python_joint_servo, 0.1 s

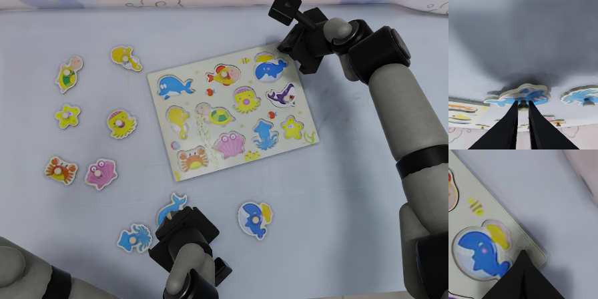R joints -33 29 -28 -60 -3 19 -56, 579 -226 19, 26 44 -86, 87 -50 1, 0. L joints -61 1 -125 -109 -50 80 -78, 249 10 27, 38 33 -86, -65 76 0, 11. Camera 292 -55 620, 14 -6 -99, -5 -100 6
right.servo_j([-0.582, 0.504, -0.488, -1.046, -0.047, 0.334, -0.976])
right.gripper.move(0.000)
left.servo_j([-1.056, 0.023, -2.175, -1.900, -0.869, 1.399, -1.359])
left.gripper.move(0.011)

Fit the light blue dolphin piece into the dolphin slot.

right.servo_j([-0.584, 0.501, -0.494, -1.046, -0.049, 0.350, -0.972])
left.servo_j([-1.146, 0.091, -2.135, -1.977, -0.876, 1.308, -1.340])
left.gripper.move(0.005)
